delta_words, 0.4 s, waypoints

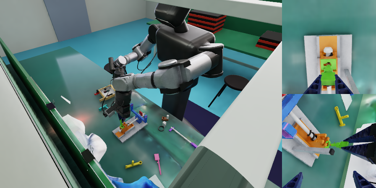R -128 701 731, 21 53 -82, -9 -82 -56, 69. L -122 736 597, -17 98 -14, -67 -1 74, 19. Camera 871, 0 65 76, 100 0 0

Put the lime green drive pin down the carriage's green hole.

R down 1 away 1 tipaway 0 open 1 L right 1 down 8 away 1 tipright 1 close 19
